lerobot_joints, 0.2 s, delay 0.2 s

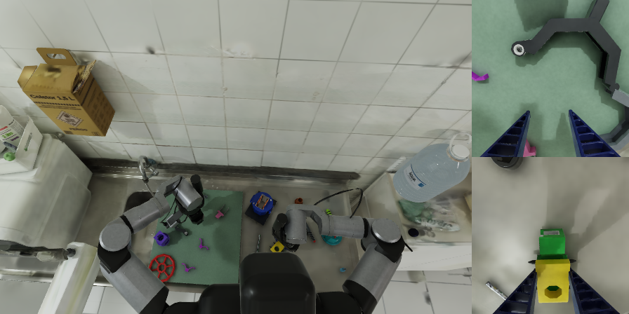R joints -74 -62 67 -128 -81 83 39, 257 -134 28, 0 0 -100, -72 -69 0, 38. L joints -93 72 -89 -101 100 74 -84, 377 236 56, -6 5 -100, 82 57 -2, 48. Camera 58 50 1170, 48 0 -88, -2 -100 -1
{"right_j1.pos": -73.7, "right_j2.pos": -61.6, "right_j3.pos": 67.4, "right_j4.pos": -127.7, "right_j5.pos": -81.5, "right_j6.pos": 83.3, "right_j7.pos": 39.4, "right_grip.pos": 37, "left_j1.pos": -93.3, "left_j2.pos": 72.2, "left_j3.pos": -89.1, "left_j4.pos": -100.7, "left_j5.pos": 99.8, "left_j6.pos": 73.5, "left_j7.pos": -84.3, "left_grip.pos": 46}

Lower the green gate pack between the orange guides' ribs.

{"right_j1.pos": -73.7, "right_j2.pos": -61.6, "right_j3.pos": 67.4, "right_j4.pos": -127.7, "right_j5.pos": -81.5, "right_j6.pos": 83.3, "right_j7.pos": 39.4, "right_grip.pos": 52, "left_j1.pos": -93.3, "left_j2.pos": 72.2, "left_j3.pos": -89.1, "left_j4.pos": -100.7, "left_j5.pos": 99.8, "left_j6.pos": 73.5, "left_j7.pos": -84.3, "left_grip.pos": 48}
